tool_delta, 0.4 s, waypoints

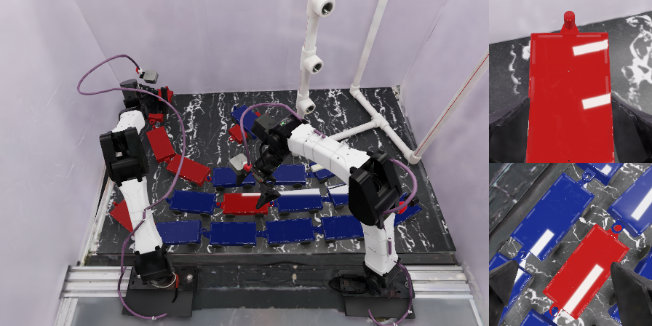R -29 774 385, -66 55 -51, -60 1 80, 91. L -384 865 845, 18 45 88, 98 3 -21, 71. Camera 939, -4 84 53, 100 5 0

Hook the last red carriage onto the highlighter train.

R500500500500500500501 L494500501500499499488
